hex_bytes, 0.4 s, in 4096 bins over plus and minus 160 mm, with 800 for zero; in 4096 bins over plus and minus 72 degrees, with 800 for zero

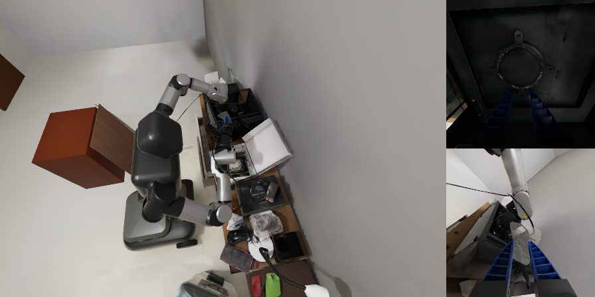R 13 842 701, 3 12 99, 58 -81 8, 30. L -6 1097 903, 0 100 0, 28 0 -96, 32. Camera 1120, 0 86 51, 100 0 0

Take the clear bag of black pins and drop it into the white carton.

800800800800800800FFF7E880772E8007FC802A75
